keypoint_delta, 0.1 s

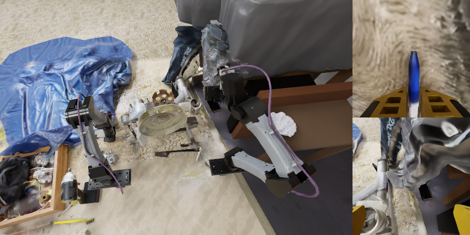R 174 600 467, -8 55 83, 99 -1 11, 93. L -465 1083 421, -21 98 -5, -12 2 99, 9. Camera 1107, -2 88 47, 100 2 0

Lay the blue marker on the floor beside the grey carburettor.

R500500500 L501509504491498491489499509
